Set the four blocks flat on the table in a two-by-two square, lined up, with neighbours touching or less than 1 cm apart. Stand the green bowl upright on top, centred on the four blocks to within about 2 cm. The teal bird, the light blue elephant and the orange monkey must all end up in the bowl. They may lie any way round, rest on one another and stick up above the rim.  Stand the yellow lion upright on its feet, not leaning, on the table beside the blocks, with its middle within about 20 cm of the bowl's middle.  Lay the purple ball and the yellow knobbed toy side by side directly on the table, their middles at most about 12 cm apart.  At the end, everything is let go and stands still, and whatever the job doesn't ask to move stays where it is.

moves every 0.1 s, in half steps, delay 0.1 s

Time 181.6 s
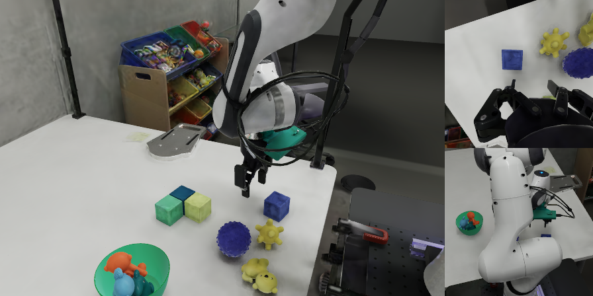C530 R524642439503600498438500422077e550486376

R561490500505500506500
R558492500505500506500
R552492502504500505500
R544492504504500505500
R532492505506500505500
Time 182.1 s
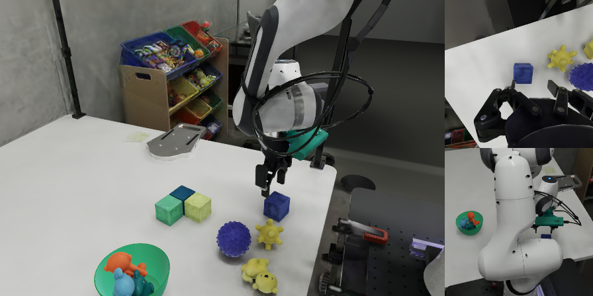C530 R536642438502600497437499422077e555484379

R522500506506500505500
R515506506506500505500
R512510506505500504500
R512514509505500504500
R513516510507500502500
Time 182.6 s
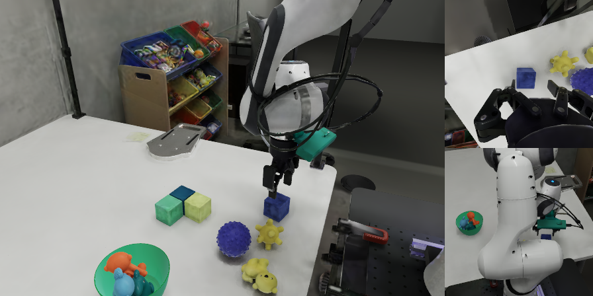C530 R539643437501600497437498422077e557483380

R513518513507500502500
R511516514507500502500
R508514514506500501500
R507512515506500501500
R505510514507500499500
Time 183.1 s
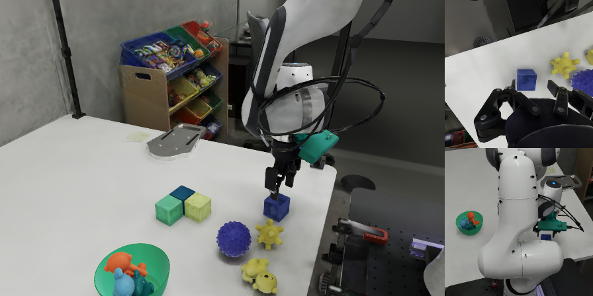C530 R540644437500600497437498423077e557483381

R504510515507500499500
R504510515507500499500
R504510512
R503508508
R499504506
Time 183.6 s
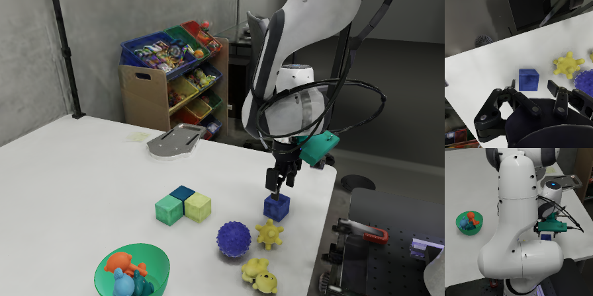C530 R541645438501600500437500423077e557484382

R498500504
R495498504
R495498504
R497498502
R497498500
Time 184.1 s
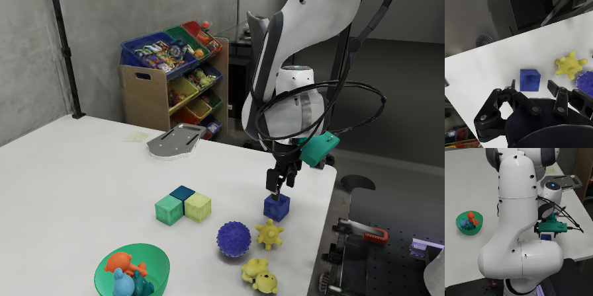C530 R540645439501600500437501423077e556485382

R497500500
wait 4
R500516497
R500532497
R500554500
R504570505
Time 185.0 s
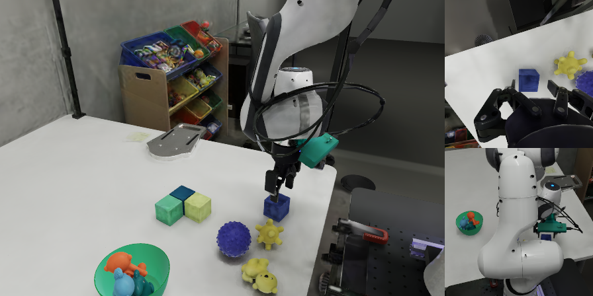C530 R539649437500600499437500423077e555488384

R505570509
R506566511
R503544513
R500524513
R497510512
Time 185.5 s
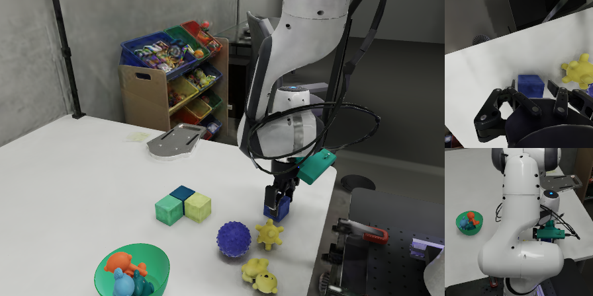C530 R540658437502600499437500423077e553494389

R497500510
R499498508
R502498506
R502500503500500503460
R501500502500500503460
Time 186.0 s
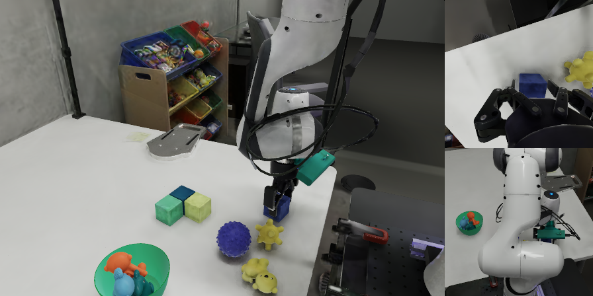C530 R540658439500600500437500423069e553495391

R500498500498500501460
R500498500500500500460
R499498498500500500460
R499498498500500500460
R500500497500500500460
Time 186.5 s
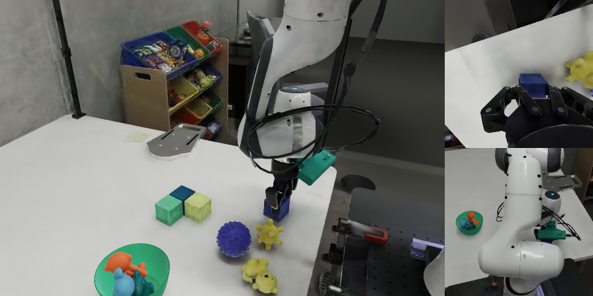C530 R540658439500600500437500423049e554494391

R500500497500500500460
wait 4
R500482497
R500464497
R500446497
R504432495
R504442489
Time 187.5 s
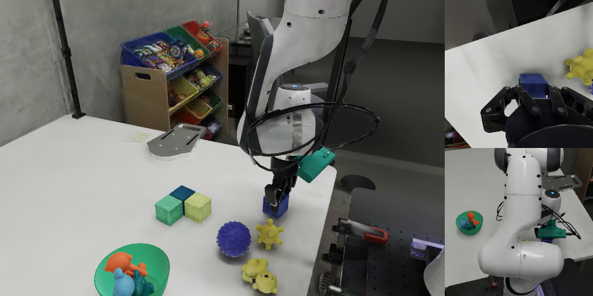C530 R539655441499600502437501422049e554493390

R506458485
R509474483495502496490
R512486483495502496490
R513490485495502496490
R512490486495502496490
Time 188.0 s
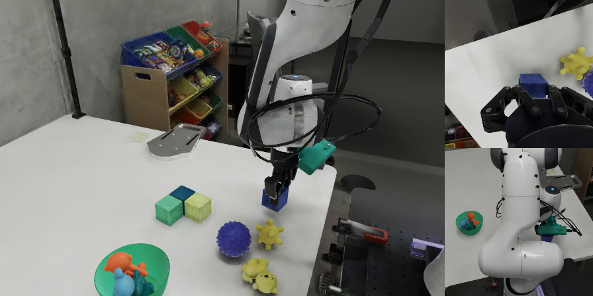C530 R539651440499600501437500422049e555489386

R508488491
R504490495
R500492497
hold
hold
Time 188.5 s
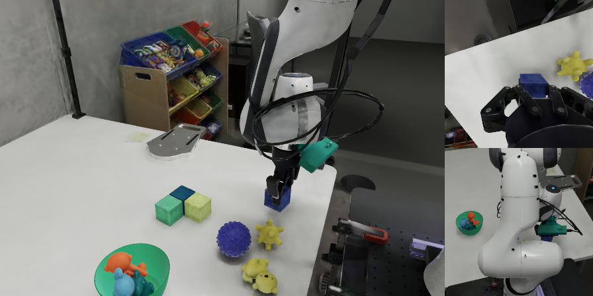C530 R540649439500600500437500423049e555487385

hold
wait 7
R498484501
R498464501
R485426494
R469394483
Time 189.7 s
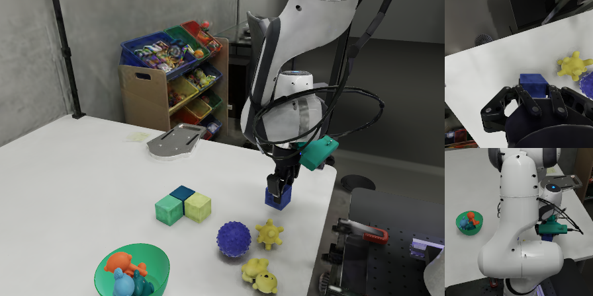C530 R540646440501600500437501422049e556485382

R446394466
R431410450
R425430442498498504490
R447456455
R448470459
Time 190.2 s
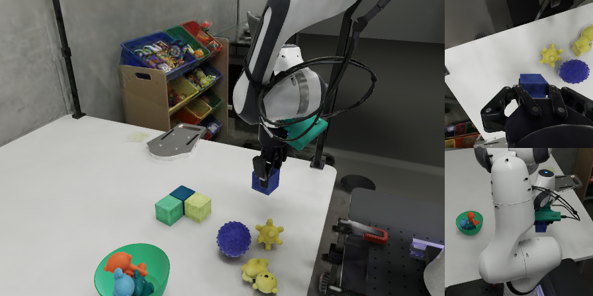C530 R528631434500600500438500421049e559477370

R443476463
R431476460
R440478468
R431484470500498500490
R424490471
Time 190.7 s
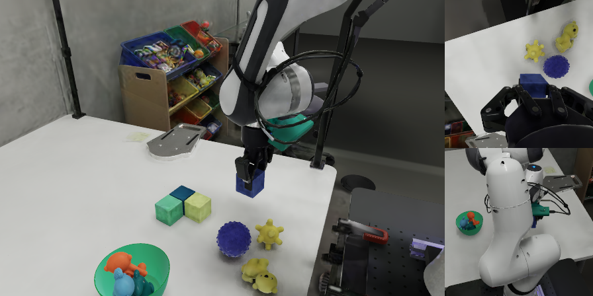C530 R518628426500600500438500421049e558475365

R414494468
R430498478
R430514478
R428532480502498499490
R419546474
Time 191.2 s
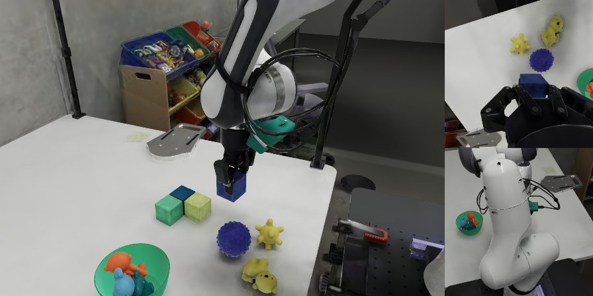C530 R506627420500600500439499421049e555476361

R431544480
R431556480
R431566483500500500490
R426578479
R436566486
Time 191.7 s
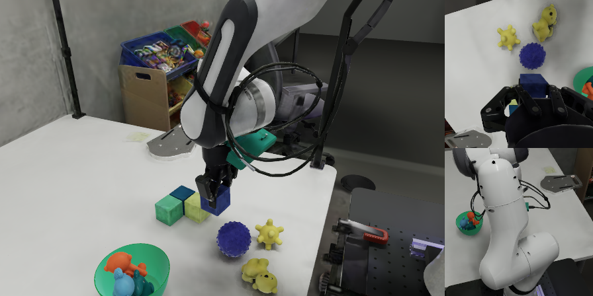C530 R496635414502600500441501419049e548483360

R436574489501500504490
R434580493
R430586491
R436588509
R447582526
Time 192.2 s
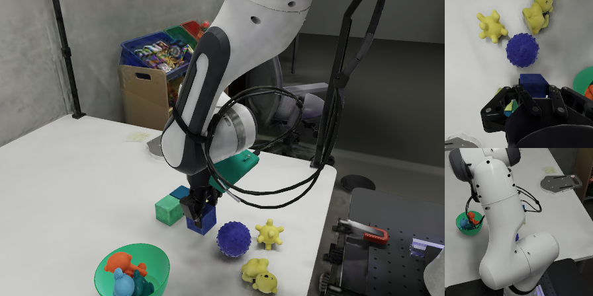C530 R487647410503600500443501418049e539493360

R459564532502502506490
R468550537501502507490
R474538538501502507490
R477528528499502508490
R478526527498500507490
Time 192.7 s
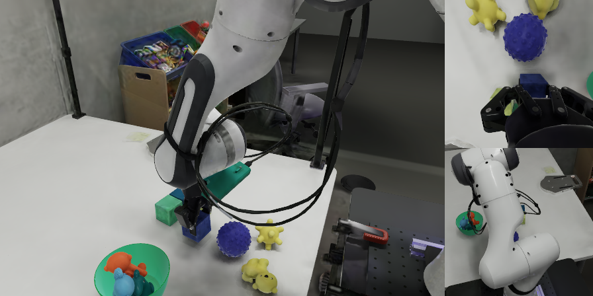C530 R485653416503600501441502419049e535499363

R480524523498498507490
R479524522498498507490
R481522515498498507490
R483522514498498507490
R483522514498498507490
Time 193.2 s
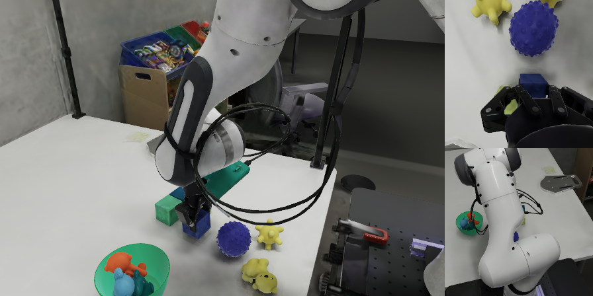C530 R485655419503600501441502419049e534501365

R482524516498498507490
R482524516498498507490
R483522514498498507490
R482518509498498507490
R482516506
